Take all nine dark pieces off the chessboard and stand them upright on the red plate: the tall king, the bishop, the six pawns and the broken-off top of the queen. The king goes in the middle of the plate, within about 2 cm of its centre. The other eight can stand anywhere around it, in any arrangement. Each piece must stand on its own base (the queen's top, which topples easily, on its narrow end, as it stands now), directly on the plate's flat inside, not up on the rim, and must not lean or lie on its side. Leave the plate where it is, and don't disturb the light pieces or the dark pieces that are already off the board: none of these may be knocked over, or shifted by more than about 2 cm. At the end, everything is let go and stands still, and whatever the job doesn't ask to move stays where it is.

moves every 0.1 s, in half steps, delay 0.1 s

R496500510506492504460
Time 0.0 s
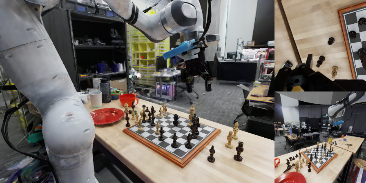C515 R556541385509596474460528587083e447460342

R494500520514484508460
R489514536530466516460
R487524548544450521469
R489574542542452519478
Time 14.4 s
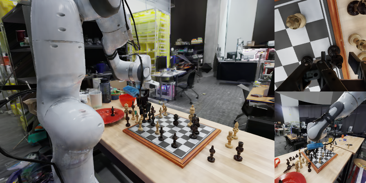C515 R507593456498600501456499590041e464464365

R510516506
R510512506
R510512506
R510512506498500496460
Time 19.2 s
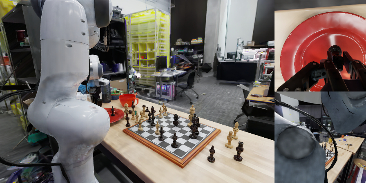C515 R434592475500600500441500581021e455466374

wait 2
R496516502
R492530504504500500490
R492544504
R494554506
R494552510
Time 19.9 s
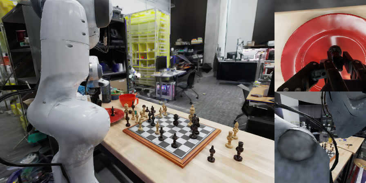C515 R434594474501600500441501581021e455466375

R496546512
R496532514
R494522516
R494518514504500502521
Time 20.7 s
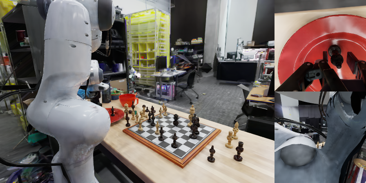C515 R434598473501600499442501581042e456468377

R498464502498498502500
R520412498
R542362491498496502500
R592352483500490502500
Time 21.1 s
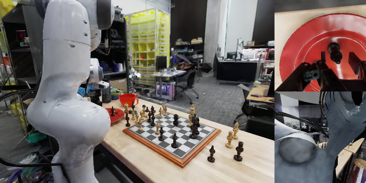C515 R436592474500600499442501582042e454466373

R632362472502484502500
R663408460502476502500
R679448453500472502500
R683484449500470502500
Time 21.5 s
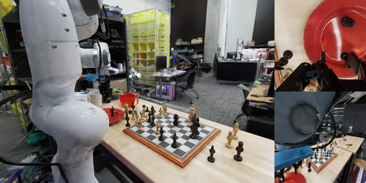C515 R454574472501600500437501577042e450462362

R681502449498468504500
R677510451498466504500
R675510455500466506500
R673512459500468504500
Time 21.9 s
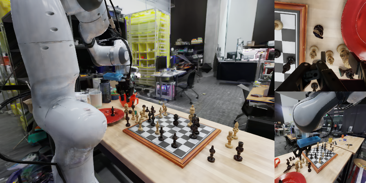C515 R487573464502600500425502566042e453462359

R671518465500472504500
R648530478500478504500
R628542490500482504500
R582548503500486502500
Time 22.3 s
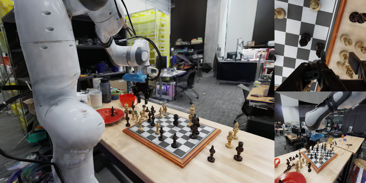C515 R508574457500600499420501560042e458462359

R546552513502490500500
R520538518502492500500
R510524518502492500500
R510512516502494498500
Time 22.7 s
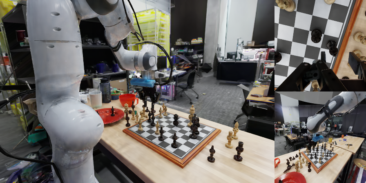C515 R515581456499600499419500558042e463463363

R510506514502494498500
R510504514502494498500
R508504514502494498500
R508506512
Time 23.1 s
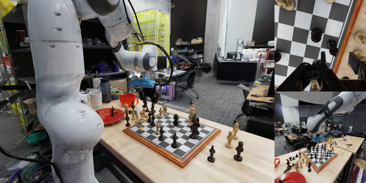C515 R516581457500600499418500557042e463464363

R506506508
R506506504
R506502500
hold
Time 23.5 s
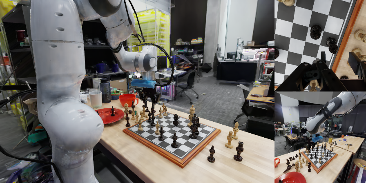C515 R516582458500600499417500556042e464464364

hold
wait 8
R498516498
R498532500502500500500
R498554500
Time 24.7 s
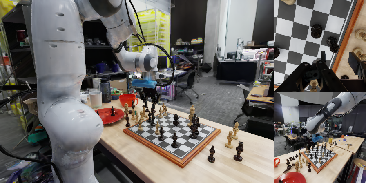C515 R517582458500600500417500556042e465464365

R498572500
R498574500
R498568500
R500550502
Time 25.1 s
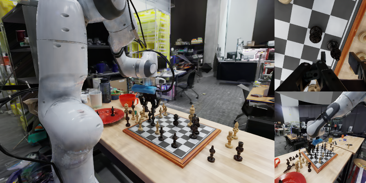C515 R516591458500600500416500554042e468465367

R500536502
R502522500
R500514498
R500510496
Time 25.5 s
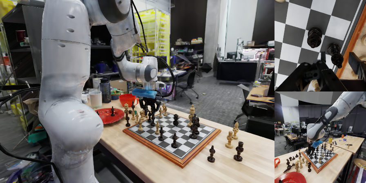C515 R516594459499600500416499554042e470466369

R500508496
R500508496500506498460
R500510496500506498460
R500510498500504498460
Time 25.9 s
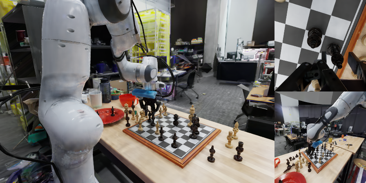C515 R516595458500600500416499555031e470467369

R500508498500504500469
R500506498500502500478
R500506498500502500479
R498482496498500500479
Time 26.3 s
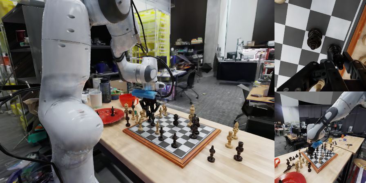C515 R516595458500600500417500556021e469466369

R496458494496500502479
R492406496
R488354500
R456326519500506502490
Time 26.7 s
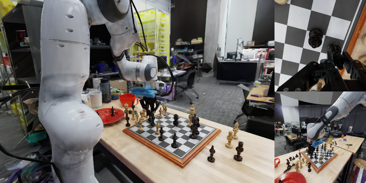C515 R517589458501600499417501556021e467465367

R423318537502514502490
R383350554502526504490
R357384562500536504490
R349422566498546506490
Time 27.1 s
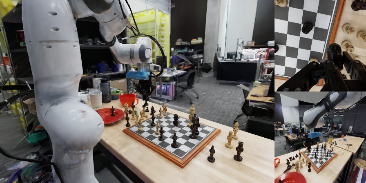C515 R509569464503600501422502563021e459463361

R349448568498552508490
R355466568498558508490
R361474570498560508490
R363482572496560508490
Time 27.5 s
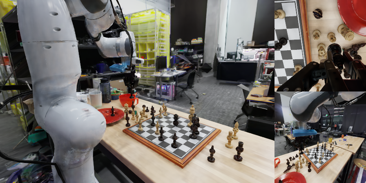C515 R487562474503600502442500582021e455462362

R365488574496560508490
R363494578494558506490
R361498580494554506490
R365530578494546506490
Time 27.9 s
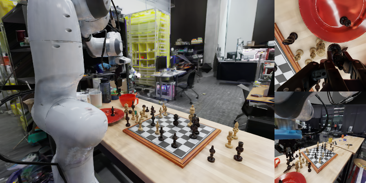C515 R467561485502600503470498595021e455464367

R373562574494538506490
R405604559494524506490
R431634551494512506490
R461634537496506504490
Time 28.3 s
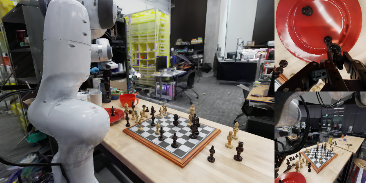C515 R448574494502600501488499599021e459469379

R480620526
R490584518
R494552512
R496518508
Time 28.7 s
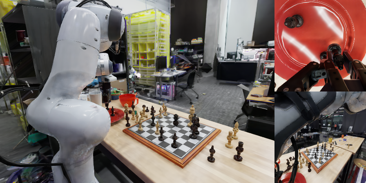C515 R446592496500600500490500599021e462475389

R496498506
R496488506
R496488504
R498488504
R498488504
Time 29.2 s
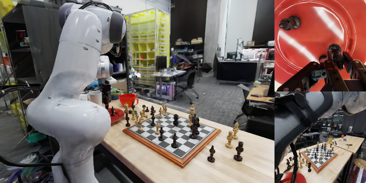C515 R445593497500600500490500599021e463476390

R500488502
R502492500
R502494496
R502496494
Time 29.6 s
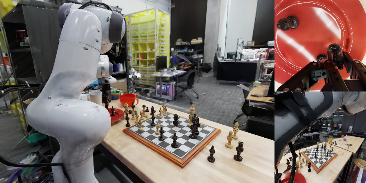C515 R445592498500600501490499599021e463476390

R500498492
R500500494
R498500496
hold
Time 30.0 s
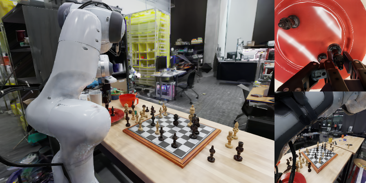C515 R445592497501600500490500599021e462476390

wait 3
R498514504502500502490
R498528508
R496542510
R496554510
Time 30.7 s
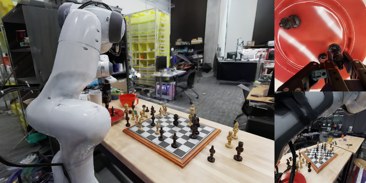C515 R446593497501600499490501599021e463476391

R494552512
R496546512506498502490
R498534512506498500490
R500524512506498500490
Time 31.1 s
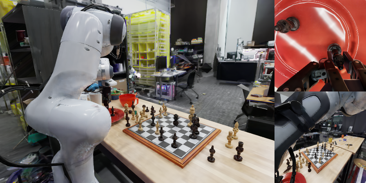C515 R445598497500600498490501599021e463477392

R500518512506498500521
R500518512506498500521
R500518512506498500521
R500518510506498500514
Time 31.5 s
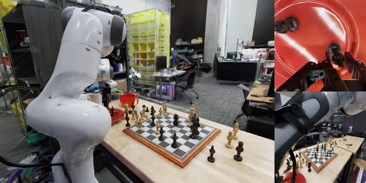C515 R445598497499600499490501599035e463478393

R500492500502500500506
R500464490498500498500
R516406480
R530358470498498500500
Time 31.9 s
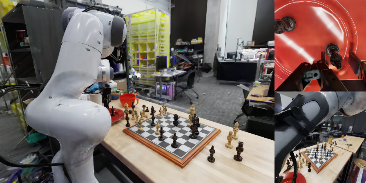C515 R445597498500600501489499599042e463476391

R567346443498490500500
R601354418498480502500
R628394392496470502500
R640432374496464502500
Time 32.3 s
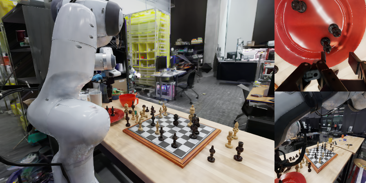C515 R458577493501600502483498599042e461470380

R640462366494458502500
R636478364496454502500
R632486368496452502500
R630490372498450502500
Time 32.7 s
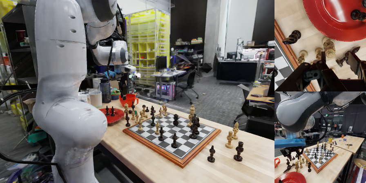C515 R479573479501600500466500594042e459464368

R630494376500452502500
R630496380502454502500
R628502386502458504500
R626508390504462504500
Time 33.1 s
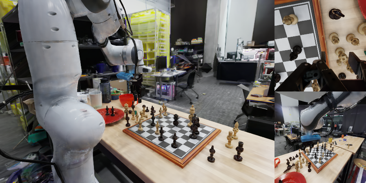C515 R505573459501600498444502583041e457462360

R603524410504472504500
R581538431504482502500
R539542459504488502500
R512542484502492502500
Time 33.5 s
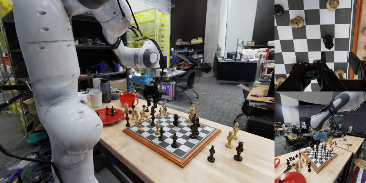C515 R521578446501600499437502577041e459462358

R496530498502492502500
R494516502502494502500
R496506504502494502500
R496500504502494502500
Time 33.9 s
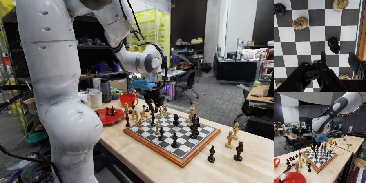C515 R521582446501600499436501577041e460462358

R496500504
R496500504
R496500504
hold
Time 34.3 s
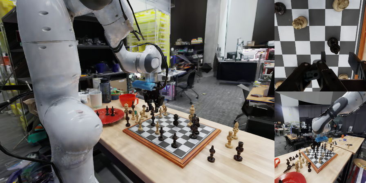C515 R520582446501600499435501576041e460462358

hold
hold
hold
hold
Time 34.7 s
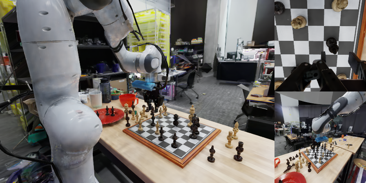C515 R520581446500600500434500575041e460462358

hold
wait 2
R502516502
R504534502
R502554502
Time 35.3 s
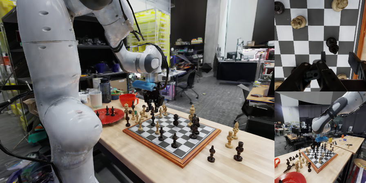C515 R520583446500600500434500575041e461462359

R502570500
R502568500
R504560500
R506542500
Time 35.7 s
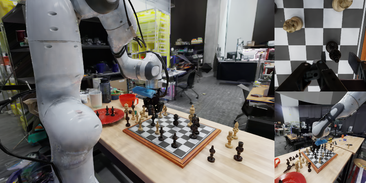C515 R520591447499600501434498575041e464463362

R506528498
R506514496
R506506494
R506502494
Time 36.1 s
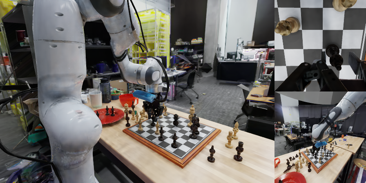C515 R519596447498600501434498575041e467464364

R506500494
R506502494498500494460
R506502494498500494460
R504502494498502496461
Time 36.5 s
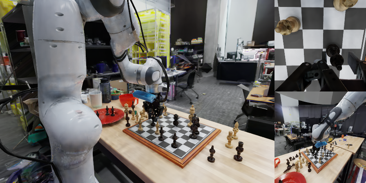C515 R520596447499600501434498575030e467464364

R502502496498502498470
R502500498498502498478
R502500498498502500478
R498474496498502500478
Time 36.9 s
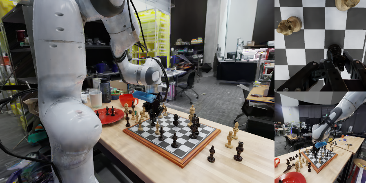C515 R520596446500600500434500575022e466464364

R496448494
R478396502498498502490
R458350511
R414336533500492502490
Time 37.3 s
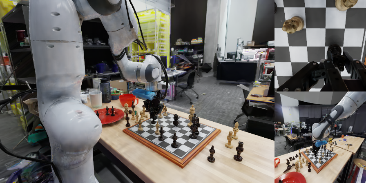C515 R520588446501600499434502575022e462463361

R375340552502488504490
R337376564502482504490
R319410569500478506490
R315444569500474508490
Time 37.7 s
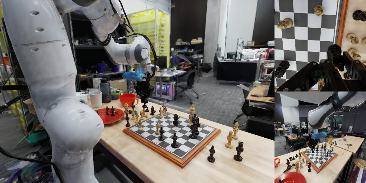C515 R502568455504600500428502569022e452461354

R315464569498472508490
R319480569498472510490
R319486571498470510490
R317498575496470510490
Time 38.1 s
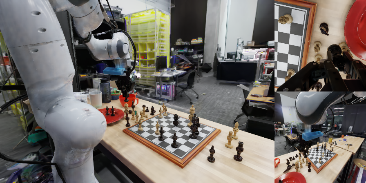C515 R479564464505600501420503559022e447461353

R317508579496470512490
R319528581494474510490
R327546583494476508490
R347580578494482508490
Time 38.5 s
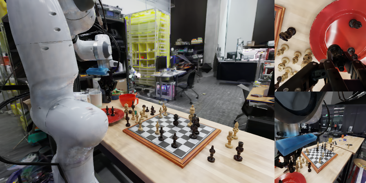C515 R449567474503600501411502546022e449462361

R363608576496486508490
R405622561496492508490
R439626545496496508490
R466600533498500508490
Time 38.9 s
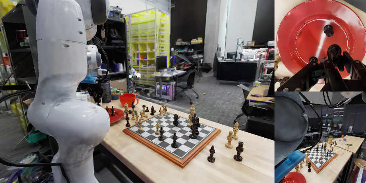C515 R434580481503600501409502541022e453466373

R482572524498500506490
R490536520
R490512516
R490498516
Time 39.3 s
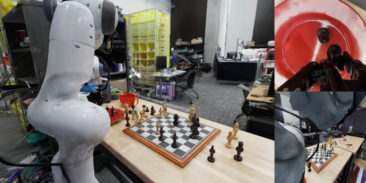C515 R432592483500600500409501541022e458470381

R490494514
R492496512
R492498510
R494500508
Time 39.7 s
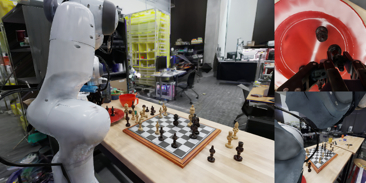C515 R431592484501600500409500541022e458470382

R496500504
hold
hold
hold
